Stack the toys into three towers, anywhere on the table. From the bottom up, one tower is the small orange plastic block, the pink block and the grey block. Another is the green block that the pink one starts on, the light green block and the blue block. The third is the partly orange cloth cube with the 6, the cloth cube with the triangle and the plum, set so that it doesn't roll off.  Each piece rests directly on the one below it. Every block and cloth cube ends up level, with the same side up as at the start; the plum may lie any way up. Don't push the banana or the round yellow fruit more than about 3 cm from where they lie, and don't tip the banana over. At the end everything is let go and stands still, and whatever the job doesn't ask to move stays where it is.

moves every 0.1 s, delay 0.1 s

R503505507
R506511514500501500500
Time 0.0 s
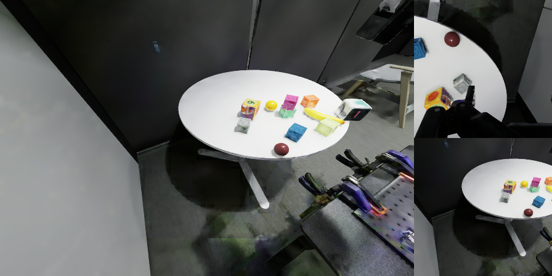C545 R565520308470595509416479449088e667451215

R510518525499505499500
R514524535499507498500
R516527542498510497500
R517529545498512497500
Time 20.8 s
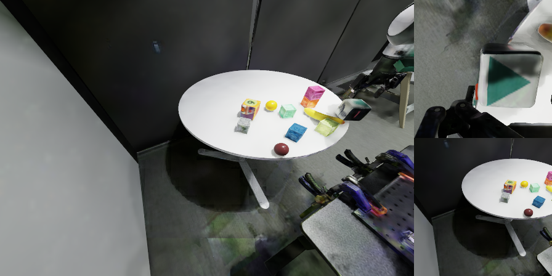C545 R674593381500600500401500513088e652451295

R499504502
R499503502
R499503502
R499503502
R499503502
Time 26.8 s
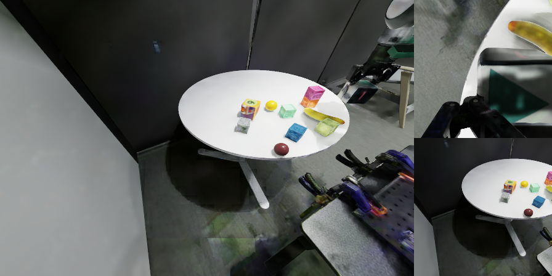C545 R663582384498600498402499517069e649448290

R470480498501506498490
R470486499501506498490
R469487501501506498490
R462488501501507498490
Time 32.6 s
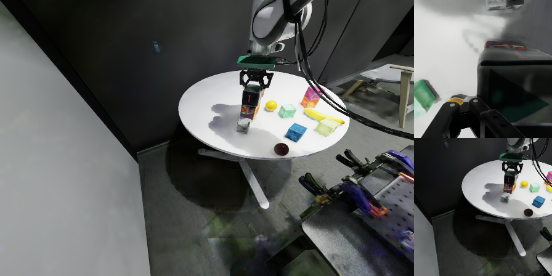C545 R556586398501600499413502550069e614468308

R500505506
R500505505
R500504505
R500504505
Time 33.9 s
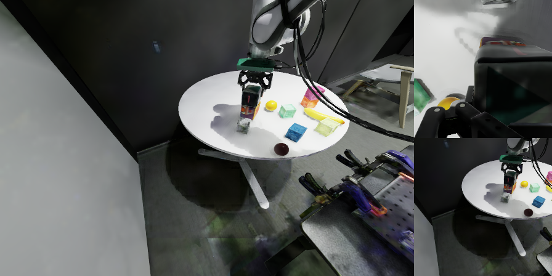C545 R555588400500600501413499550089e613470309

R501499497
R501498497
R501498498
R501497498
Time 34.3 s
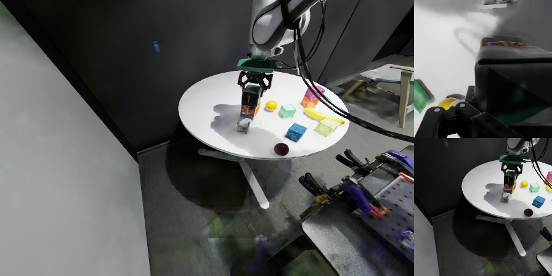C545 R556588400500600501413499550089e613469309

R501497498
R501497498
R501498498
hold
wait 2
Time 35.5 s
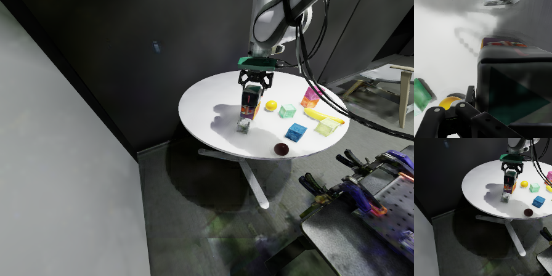C545 R556586399499600501413499550089e614468307

R496454483498499499500
R490458473
R484476463498498499500
R481493456498497499500
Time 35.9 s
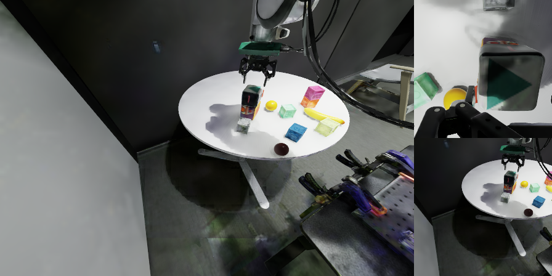C545 R555574397499600501413498549089e616462303

R480507454498498498500
R480515457
R480519462500500499500
R481522465
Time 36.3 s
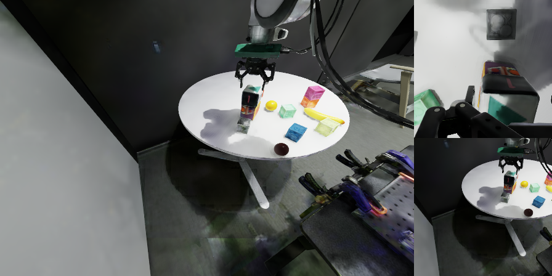C545 R549574384500600499411500545089e615459298

R484525468501500500500
R486528470
R488530476501500499500
R490529482
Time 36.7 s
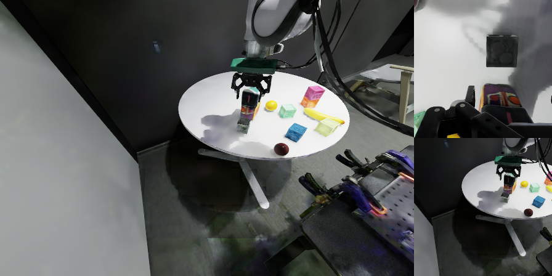C545 R544583374499600499410500543089e612459296

R491527488501500499500
R492526494
R493524498
R493521500
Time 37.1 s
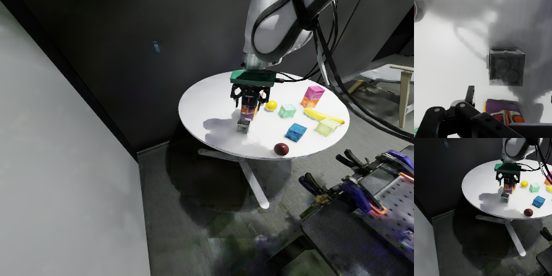C545 R543590370499600498409499542089e611460297

R493518501
R493516502
R493512502
R493512503
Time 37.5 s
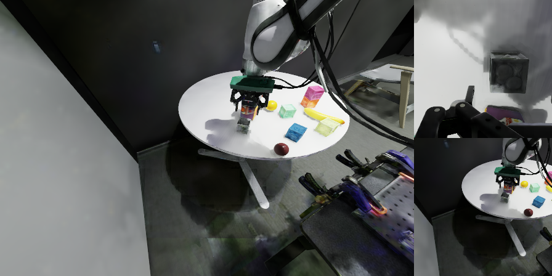C545 R543593369498600498409499541089e610461298

R494513503
R494514503
R494512503
R494510503
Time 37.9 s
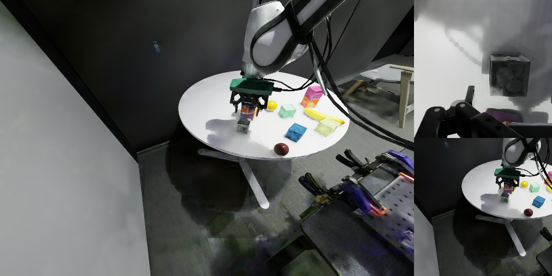C545 R542595369498600498409499542089e610462298

R494508504
R494506504
R494505504
R495503504
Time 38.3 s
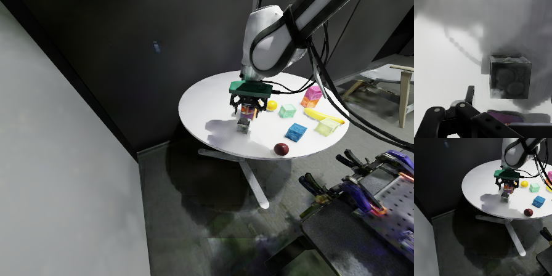C545 R542597369499600499409500542089e609463299

R497502504
R499501504
R500500503
hold
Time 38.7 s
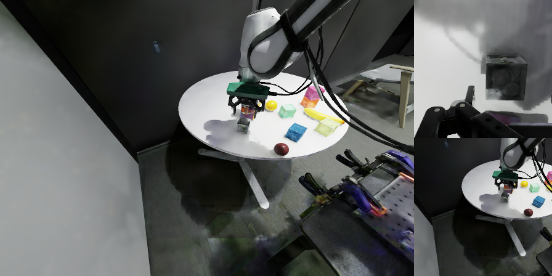C545 R541598370499600500410500543089e608464300

hold
R502499499
R502499498
R502499498
R502499498
R502499498
R502499498
R502499498
R502499498
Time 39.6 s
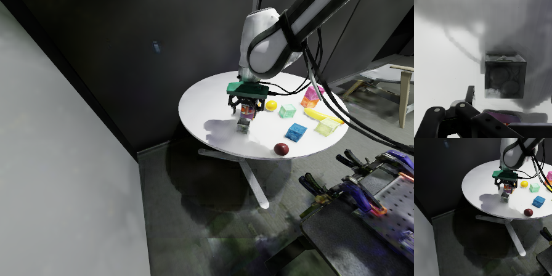C545 R541598370500600500410500543089e608464300

R501499498
hold
hold
R500508501501500500488
R499518502501500501488
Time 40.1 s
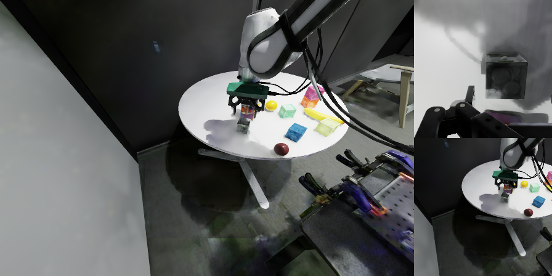C545 R541598370500600500410500543087e608464300

R499518502501500501491
R498523503
R496524504
R495524505
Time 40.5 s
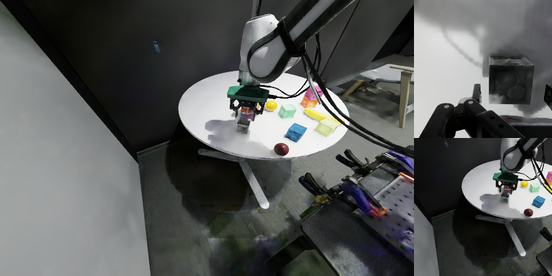C545 R542601370501600499410501543076e607466301

R495520505
R494518506
R494515506
R494514507
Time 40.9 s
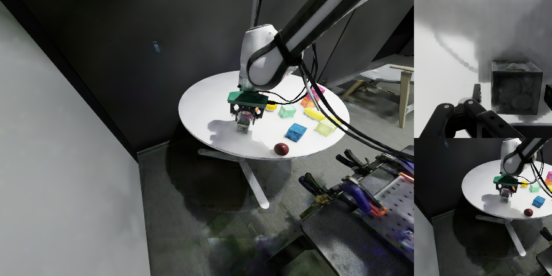C545 R542606369501600499410501543076e606468302

R494515507
R493513507
R493511507502501502500
R493510507
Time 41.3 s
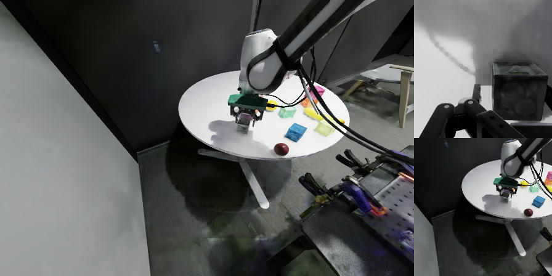C545 R542609369501600499410501543076e605469303

R494508506502501501495
R494507505502501501495
R494506505501501501491
R495505505501501501494
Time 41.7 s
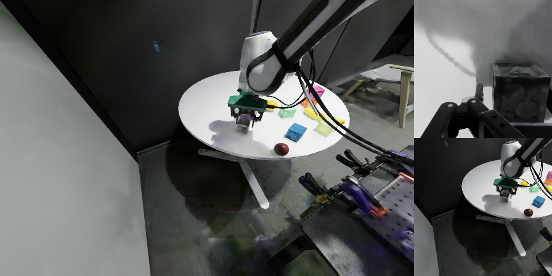C545 R543609369501600499410501543071e605469303

R495505505501501501460
R495505505501501501460
R495505505501501501460
R495505505501501501460
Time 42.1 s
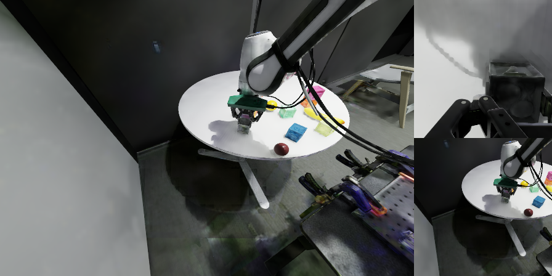C545 R542609369501600499410501543050e605470303

R495506504501501501460
R495506504501501501460
R496506504501501501460
R496506504
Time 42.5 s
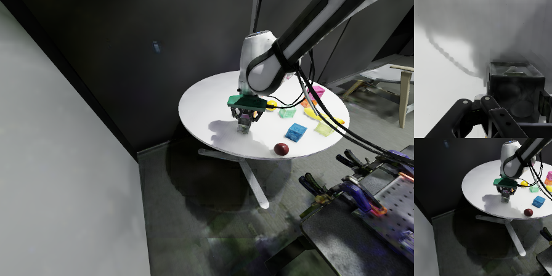C545 R542609369501600499410501543049e605470303

R496505504
R496505504
R496506504
R496506504
R496505504
R496505504
R496506504
R496506504
R496505504
R496505503
R496505503
R497506503
R497505503
R497505503
R497505503
R497506503
R498496501
R500486500499500500490
R500467499
R501450498
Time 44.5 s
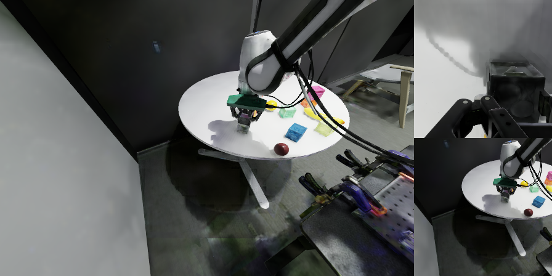C545 R542609370501600499410501544049e605469303

R503433496
R504423493
R504419490
R504420488
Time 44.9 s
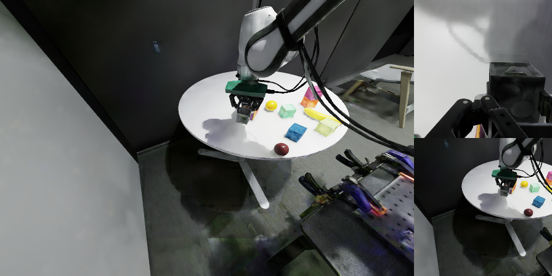C545 R541594373501600501410501544049e608464299

R506423488498499501490
R508425489
R520436494498496501490
R531446499497494502490
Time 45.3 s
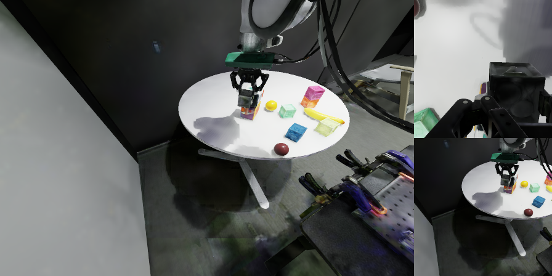C545 R541573374501600502411500545049e613456292

R543462504497492502490
R551476507497491501490
R554488505496491501490
R553495502496491501490
